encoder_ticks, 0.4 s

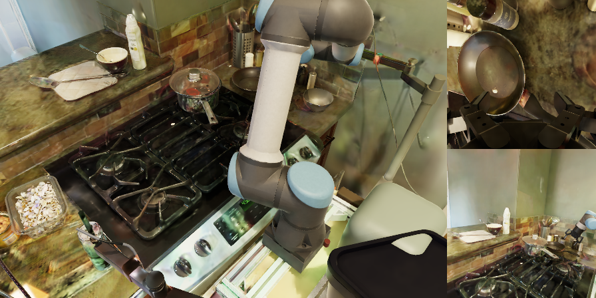R joints -248 -65 101 -137 -67 19, 504 453 325, 1 42 -91, 9 -90 -42, 85. Camera -534 -210 1052, 52 50 -69, 69 -72 0
-773,1312,3199,489,1284,2265,85

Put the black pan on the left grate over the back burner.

-804,1343,3210,470,1354,2246,85
